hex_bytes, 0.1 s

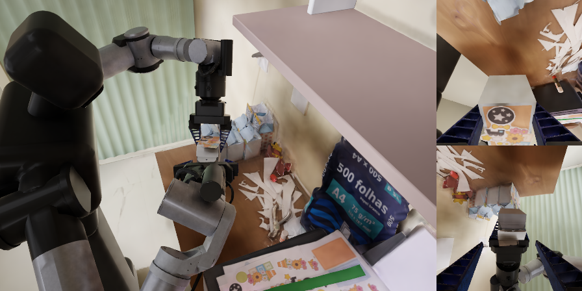R -26 572 527, 4 57 82, -100 7 0, 86. L -24 634 642, -1 88 -47, 100 -4 -9, 62. Camera 816, 0 69 72, 100 0 0

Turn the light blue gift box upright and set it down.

7F38158047F67DF85A2B57F68087F08027E37A56A8
